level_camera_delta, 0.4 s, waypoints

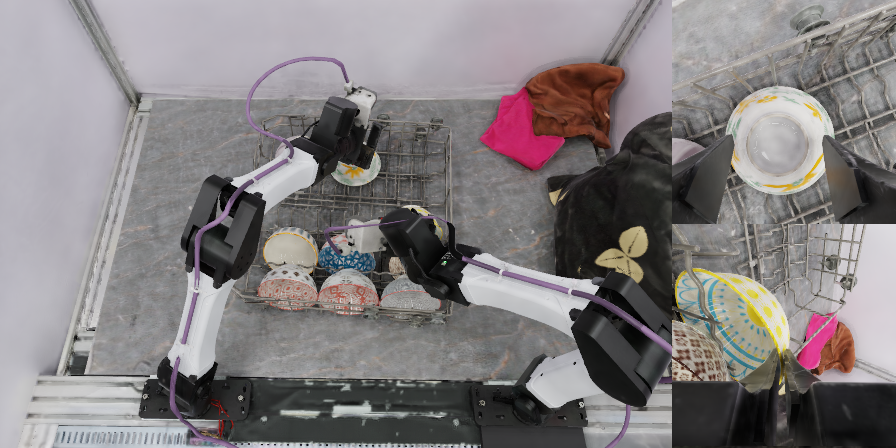R 138 841 467, -13 57 81, 8 -81 58, 5. L 26 888 681, 37 58 73, 89 2 -46, 73. Camera 978, -2 88 48, 100 2 0

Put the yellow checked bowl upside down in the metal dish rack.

R501503496520499495495 L490453489495501498502
